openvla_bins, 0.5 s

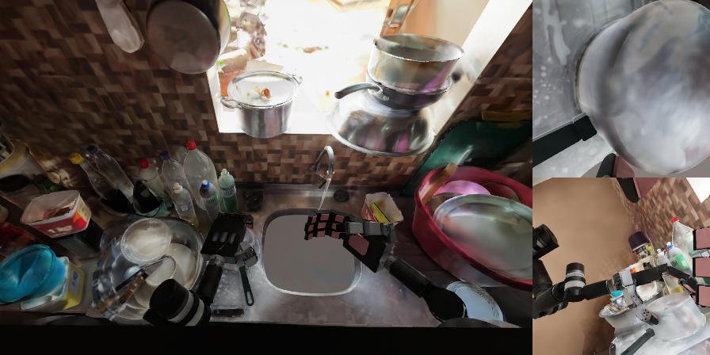R 189 154 686, -51 -86 -4, -67 36 65, 86, tips -30 89 164, 1 177 200, -2 203 177, -1 223 148. L -71 252 831, 87 2 49, 47 24 -85, 90, tips -49 -84 160, 16 -195 197, 12 -220 172, 10 -236 141. Base. Camera 862, -1 -66 -75

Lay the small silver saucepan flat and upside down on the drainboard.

128 128 128 128 128 128 186 128 128 128 128 128 128 128 128 128 128 128 128 128 129 129 128 128 128 185 128 128 128 128 128 128 128 128 128 127 128 128 128 128 128
